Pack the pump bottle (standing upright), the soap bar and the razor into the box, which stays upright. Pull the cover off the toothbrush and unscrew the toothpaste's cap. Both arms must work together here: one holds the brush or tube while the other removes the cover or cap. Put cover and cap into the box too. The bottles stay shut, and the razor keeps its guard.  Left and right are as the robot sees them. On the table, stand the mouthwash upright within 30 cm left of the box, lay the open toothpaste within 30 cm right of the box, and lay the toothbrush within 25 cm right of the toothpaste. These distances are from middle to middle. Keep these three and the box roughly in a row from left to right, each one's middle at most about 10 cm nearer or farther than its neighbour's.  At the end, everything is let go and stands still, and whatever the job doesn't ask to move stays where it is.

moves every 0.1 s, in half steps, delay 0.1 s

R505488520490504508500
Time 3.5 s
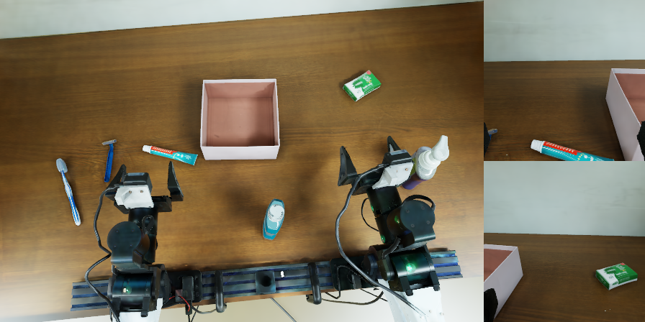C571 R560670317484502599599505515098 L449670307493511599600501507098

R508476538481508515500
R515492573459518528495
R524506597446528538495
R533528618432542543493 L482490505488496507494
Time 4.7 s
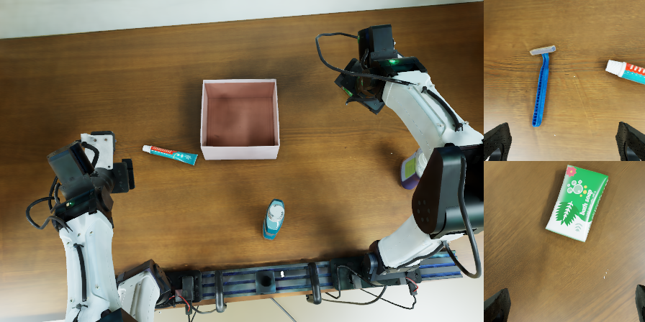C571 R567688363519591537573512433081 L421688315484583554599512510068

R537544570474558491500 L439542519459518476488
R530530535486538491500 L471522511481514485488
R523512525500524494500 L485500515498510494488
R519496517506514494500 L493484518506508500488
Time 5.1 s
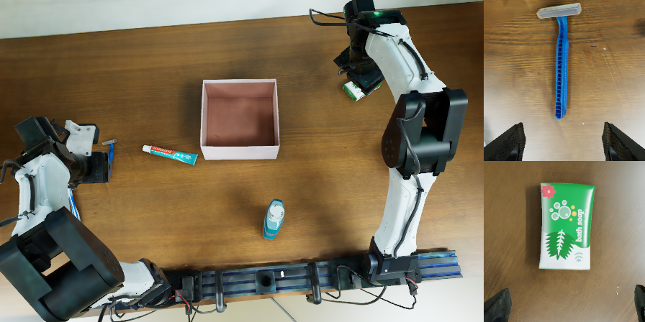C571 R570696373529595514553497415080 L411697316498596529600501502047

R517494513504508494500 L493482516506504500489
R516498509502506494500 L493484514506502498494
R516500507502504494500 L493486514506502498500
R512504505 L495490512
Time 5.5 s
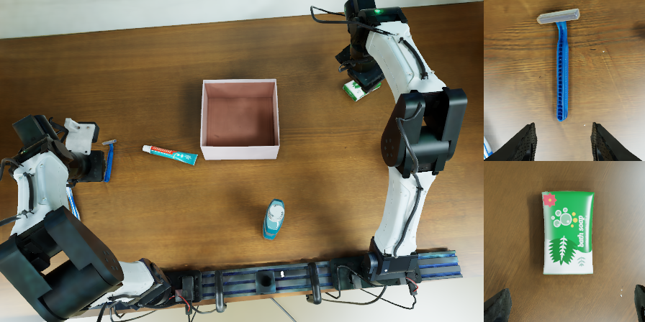C571 R571694374530594515550498414080 L411695317498595531600502500037

R508506500 L498496506
R504506500
hold
hold
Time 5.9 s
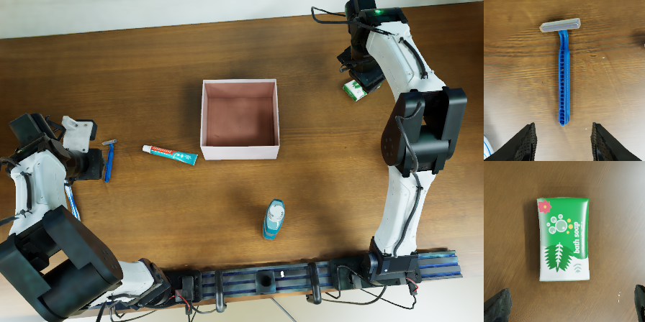C571 R572695374532594514550497413080 L410695318499595532600501500037

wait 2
R508532504496500500495
R516566507492500500495
R524594511492498500500
R528608507492496500500
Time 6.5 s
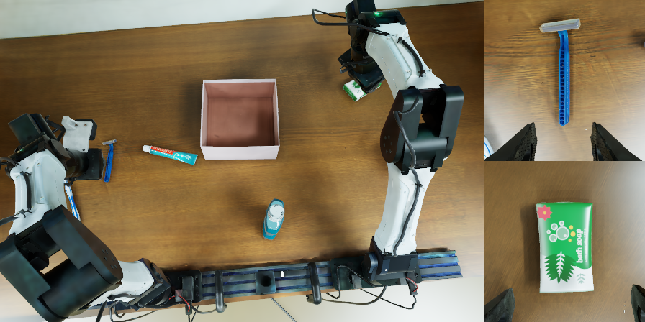C571 R575702377532594514548497412076 L410695318499595532600501500037

R522592499492496500500
R516574495490496502500
R504534502496494502500 L508534506496500498500
R497506512502494502500 L514570511494500496500
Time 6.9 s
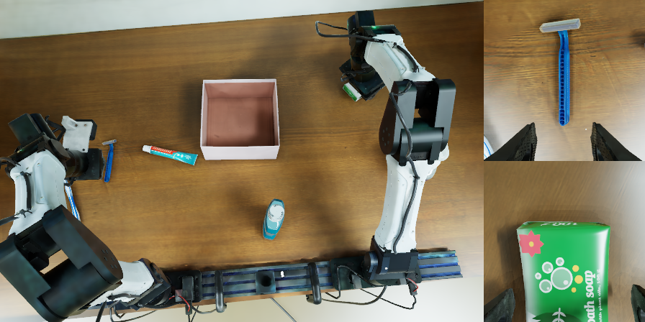C571 R578713378533594512548495412076 L410695318499595532600501500037

R493494512504494502500 L515596521494500496495
R494494510504496502500 L523612517490500496495
R494494508 L525596513492500496500
R494496508 L522576507492500498500
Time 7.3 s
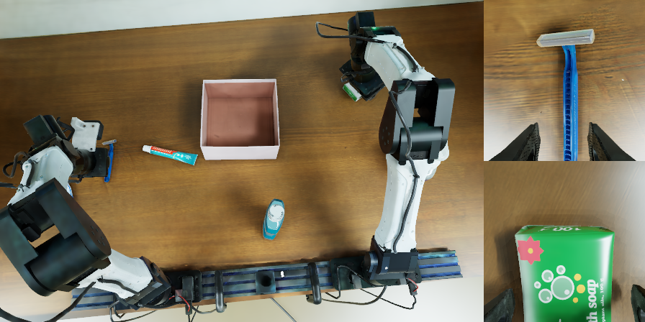C571 R579714379533594513548495413076 L409708324500595532600500499033

R494496506502496502494 L510538506496498500500
R494496506502496502494 L503512512500498504500
R494496506502496502488 L504504508
R494496504502498502488 L504504506
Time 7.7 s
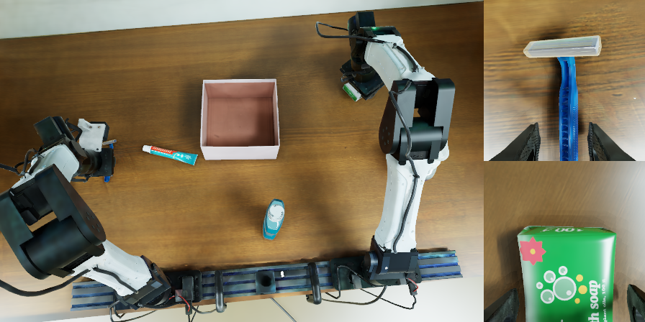C571 R579714379533594513549495413068 L409713326500595532600500499033

R494496502502498502488 L504504504
R494496502502498502488 L504504504
R493456512506498502488 L504504504
R495418522510500502488 L504504504
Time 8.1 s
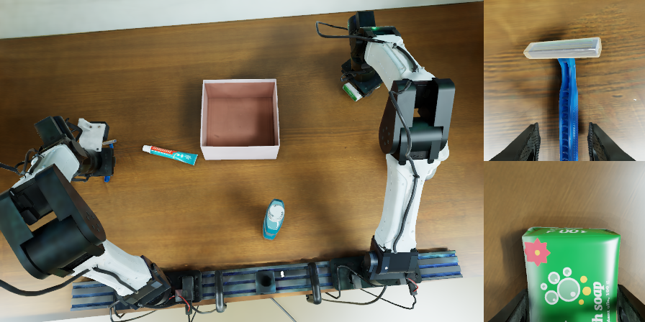C571 R578713379532594514550496413054 L410713326500595532600500499033

R477386513510492502494 L504504502498500502494
R460372502510486502494 L502504500498500500494
R424406454498470504494 L500504498498500500488
R385434427492456508504 L500504498498500500488
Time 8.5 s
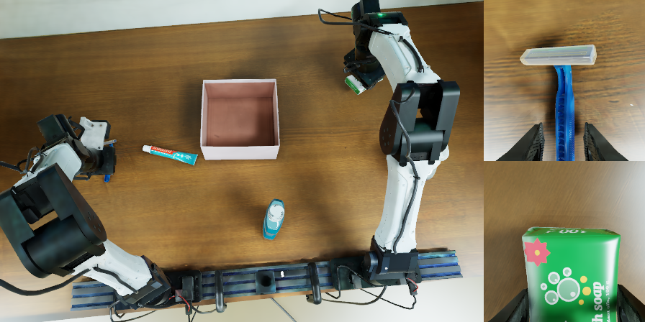C571 R575701378530594514554495416054 L410713327500595533600501499023

R356442417492444510500 L500504498498500500488
R349442423491440512500 L500504498498500500490
R348416445503440512500 L494472508502500502492
R348388461513440515500 L485440519506500504494
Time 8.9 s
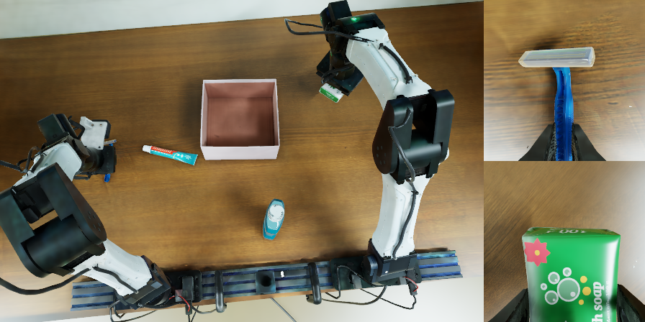C571 R551693367520596517577495437054 L410713327500595532600501499011

R346390455511440515500 L497404524510506506495
R346396451509440514500 L511376529514512507495
R346412443507438514500 L561402517514530505504
R347422437505438514500 L600442507512546503500
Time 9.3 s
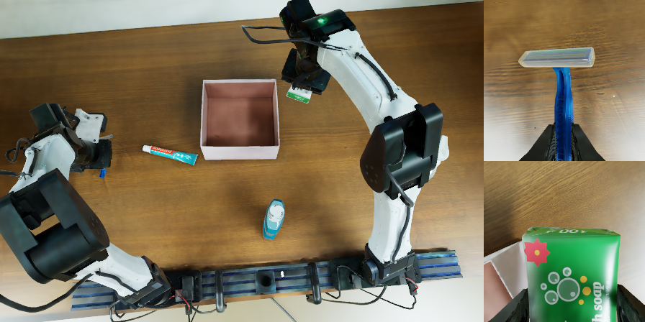C571 R529682360509597523592501461054 L411703328500595530600501497011

R345436433503438514500 L630468510512564503500
R343448433503436514500 L643474515514574501500
R351486431497438512500 L632446544524574503500
R361526432494440508500 L619418566534572506500
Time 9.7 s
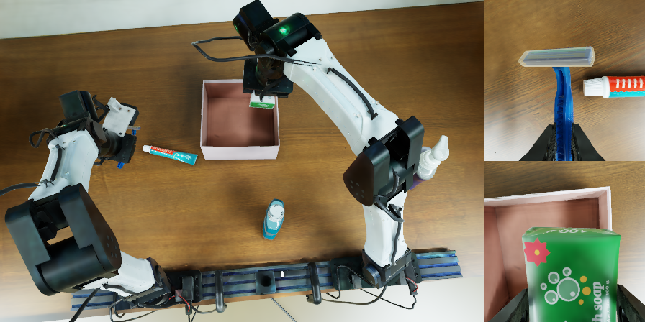C571 R501671348491596527600510499054 L433698332508594533592505462011

R397556439488452501500 L594432548530558503500
R422562448486462497500 L577452528522548499500
R460540466490478498500 L550470506514530497500
R479520483496488500500 L530474505512520497500
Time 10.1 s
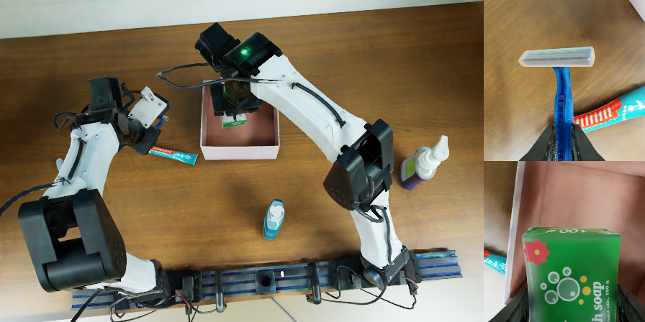C571 R488679340487597519598509518054 L445694336514592537581511443011

R490504492 L518474503512512497500
R494502492 L514474503510510496500
R496502490 L514476503510508496500
R496502490 L514476501510508494500
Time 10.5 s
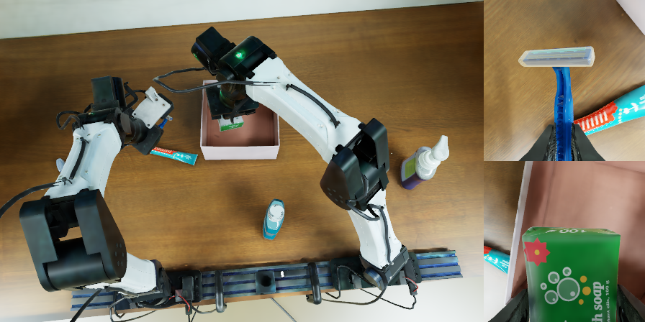C571 R487680339486597519597510521054 L446694337516591538579512440011

R496502492 L512478501508506496500
R496502492 L510486498504504496500
R498502494 L506498496
R500502496 L502502496
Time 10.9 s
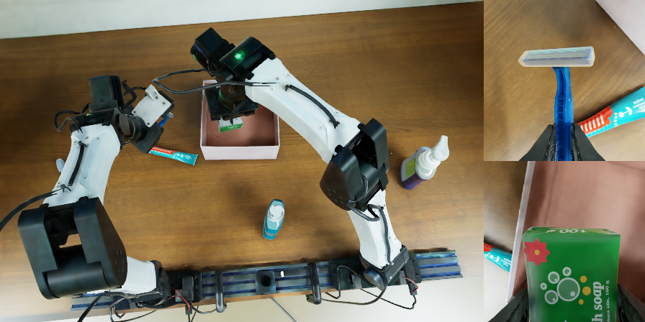C571 R486681338486597518597510522054 L448690337518589541577513438011

L500504496
R500496500 L500504496
R500496500 L500504496
R500496500 L498504498
R500494500 L498502498
R500496500
R500496500
R500496500
R506532494496500496500
R513566487492500494500
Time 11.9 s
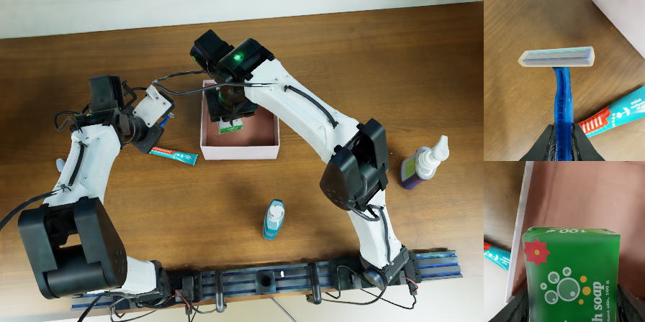C571 R486682338486598517597510522054 L448691337519589541577512438011

R513588485492500494500
R509586486
R504576492
R502574492
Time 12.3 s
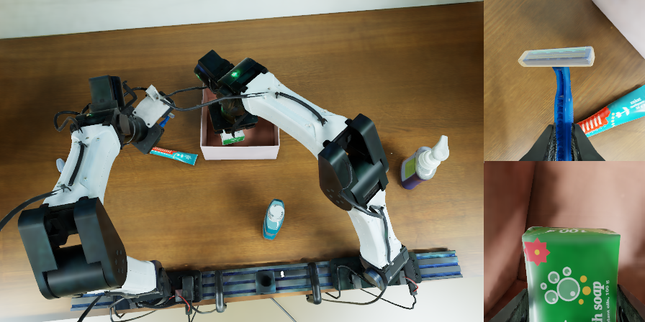C571 R488699337489598515597508522054 L448691337519589541577512438011

R502570494
R502572494
R502562494498502498500
R502558494
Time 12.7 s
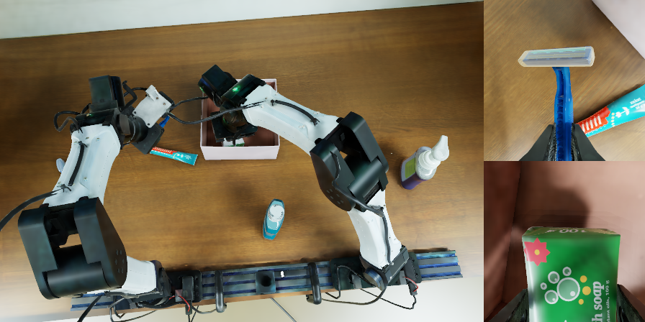C571 R487707337487598517597509522054 L448691337519589541577512438011

R496536502498502498500
R492518510500502500500
R494516508
R496516508
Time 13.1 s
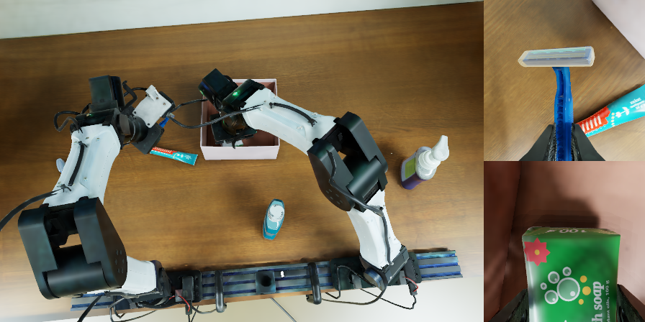C571 R486708337485597518597510523054 L448691337519589541577512438011

R496516508
R496516508
R496516508498504498515
R496516508498504498515
R496516506498502498509
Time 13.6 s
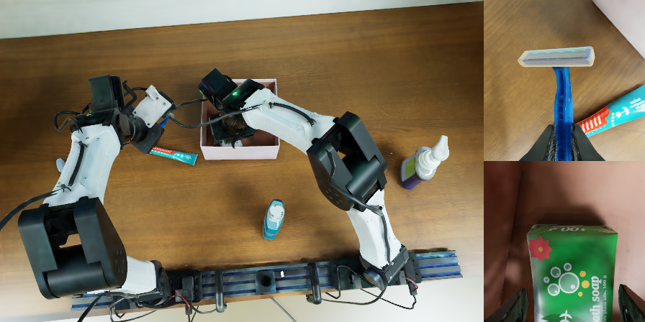C571 R486709337485597518597511523063 L448691337519589541577512438011

R500514502
R502510500
hold
hold
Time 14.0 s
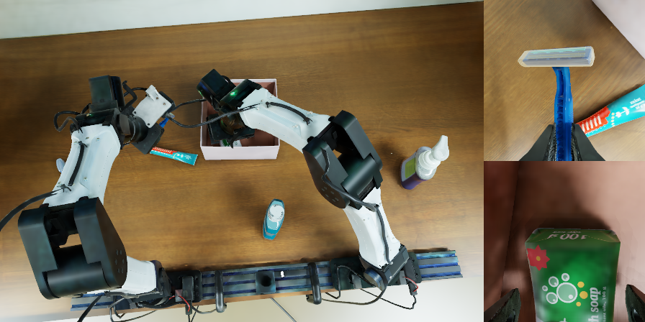C571 R485711338486597517597510522068 L448691337519589541577512438011

hold
R494462508502500502500
R485422515506500506500
R483380517508500508500
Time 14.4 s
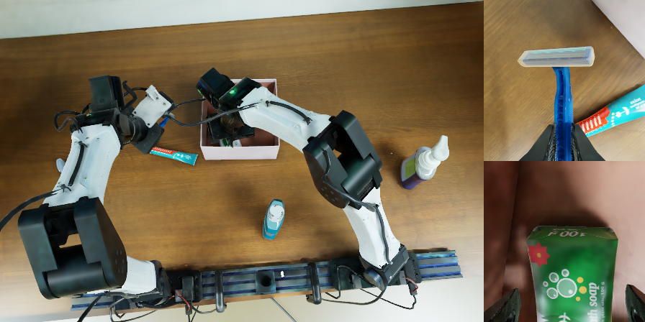C571 R485707338486598517597510522068 L448691337519589541577512438011

R492358510508500508500
R500344502510500508500
R504334496512498511500
R530360465508494506500
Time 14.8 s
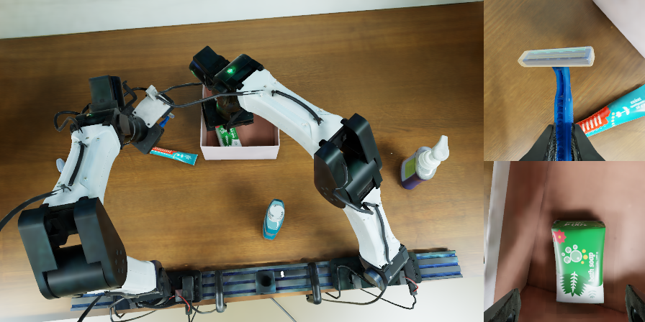C571 R485692338488598515597509522068 L448691337519589541577512438011

R555390436506490504500
R570390417508486504500
R576384407512480507500
R576378407517476513500
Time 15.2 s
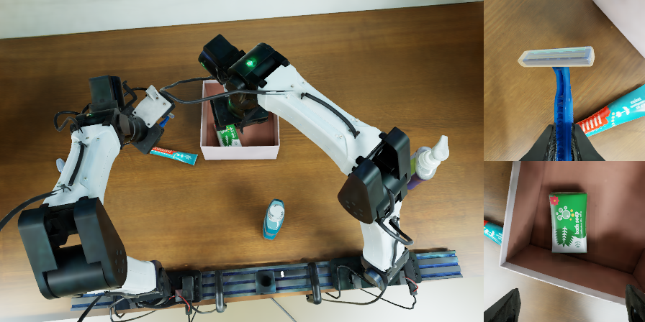C571 R494672328486597517596510525068 L448691337519589541577512438011

R581380402519472515500
R587400392523468517500 L515464519508508502500
R587418384525462521500 L528428537514514505500
R590444376529456523500 L564396555520530507500
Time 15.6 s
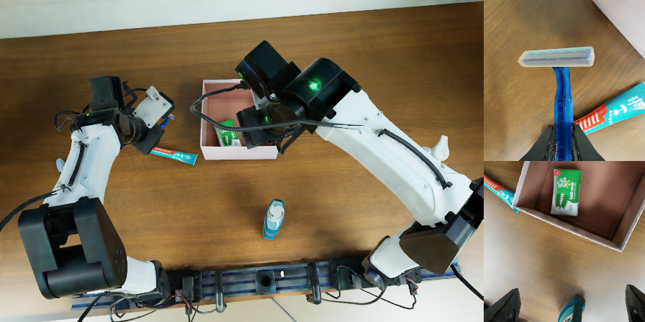C571 R509655312474593526591514539068 L449688337519590540576512436011

R588460374535450528500 L593384562524544507500
R588484368539446528495 L625414564524558509500
R586500368545444528495 L643446569524566509500
R572532369551440526495 L655482565520572511500
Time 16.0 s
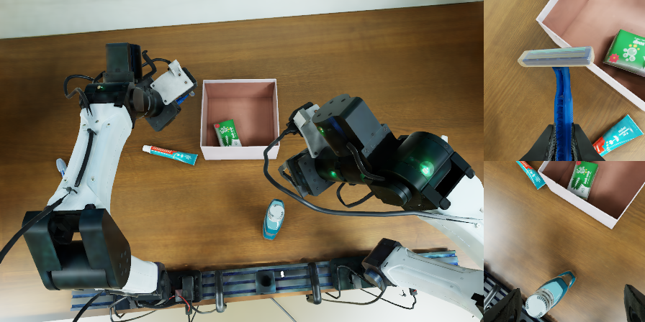C571 R523650294455582535579518558065 L464673345525586545559523423011

R560556373555440527500 L657496563520574509500
R526596403547448522500 L653504561522574507500
R497622436541458518500 L649508561524572505500
R485604467532474511500 L620528540518560503500
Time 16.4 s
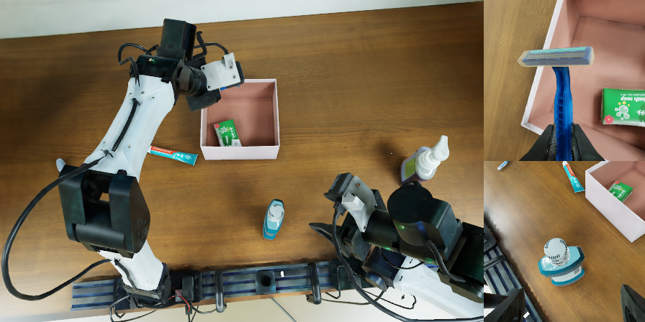C571 R531662273427558536550510586062 L491675355537584539522533408011

R493564488526488511500 L593544520510550502500
R498522508520502511500 L554532506504532500500
R503514512512506505500 L534510510506520498500
R503514512506506500500 L524490509506512494500
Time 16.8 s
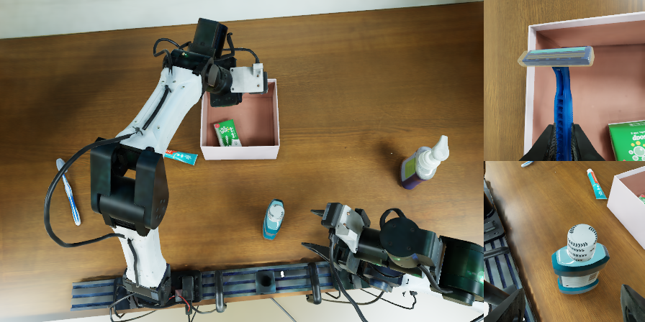C571 R530668270421550535543504590062 L499682356541585533504535406011

R503512512504506502500 L522486511506508494500
R502512508 L522486509506506492500
R502512506 L522488509504506494500
R502510506 L518492505502506494500
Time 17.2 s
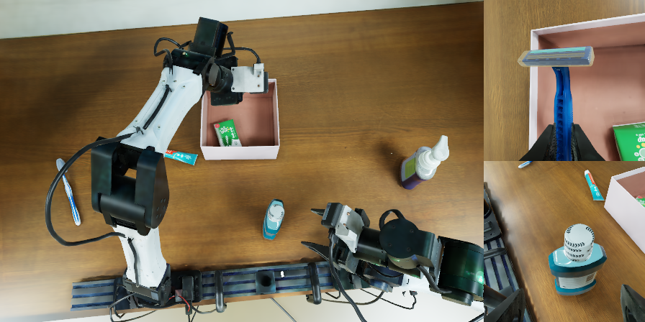C571 R530669271421550537544503590062 L500681357542584534502537407011

R502504506 L512498503
R502502504 L506504498
L502504500
hold
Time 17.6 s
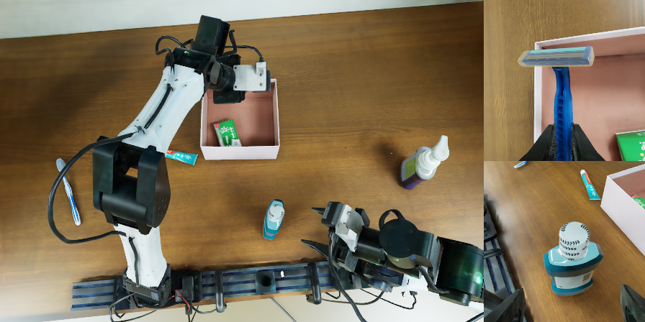C571 R530670272422549538545503589062 L502681357545583534501537407011

hold
hold
hold
L502526498496498502500
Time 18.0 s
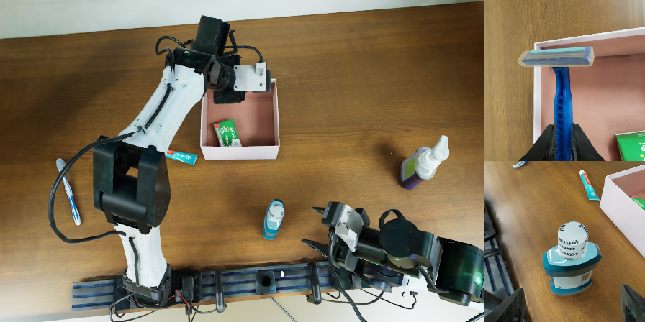C571 R530670272422549539546502589062 L502681358545583534501537407011

L504552496494498504500
L501584488490500504500
L493610476488498505500
L489620473488498505500
